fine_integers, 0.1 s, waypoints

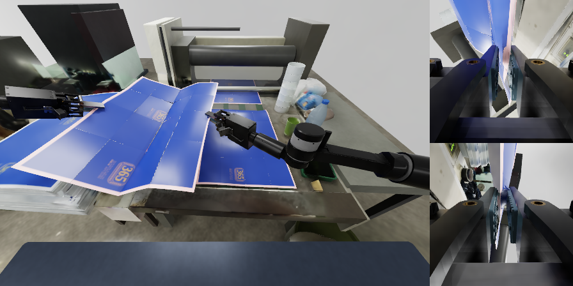R 605 23 312, 73 68 -10, 1 14 99, 9. L 615 457 349, 62 -66 -43, 5 58 -81, 9. Base. Camera 110 1 647, 71 0 -70, 0 -100 -1
60525,2283,31186,6995,18445,15986,869,61540,45652,34860,-3455,22219,-11672,867,0,0,0

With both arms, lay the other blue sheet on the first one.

61025,783,30686,7057,18590,15535,0,62039,44152,34360,-3507,22207,-11964,0,1,14,-3
